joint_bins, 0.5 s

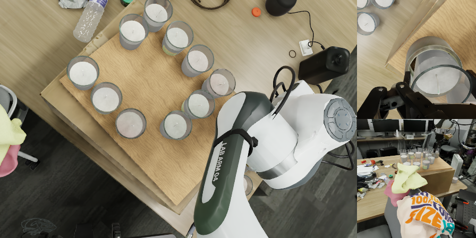R joints -11 18 -26 -102 14 124 -40, 551 -358 337, 14 0 -99, 4 100 1, 68. Camera 447 12 1114, 12 -25 -96, -1 -97 26

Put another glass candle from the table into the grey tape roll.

128 128 128 128 128 128 128 87
